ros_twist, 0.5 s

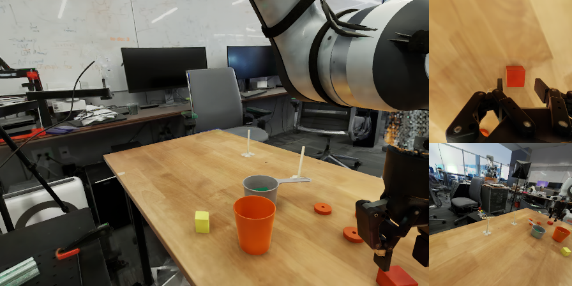R 555 -269 58, 0 0 -100, -88 48 -1, 56. Camera 207 -354 326, 50 81 -30, 84 -54 -6

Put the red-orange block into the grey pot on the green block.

twist: {linear: {x: 0.009, y: -0.002, z: -0.046}, angular: {x: 0.00, y: 0.00, z: 0.02}}
gripper: {position: 0.056}
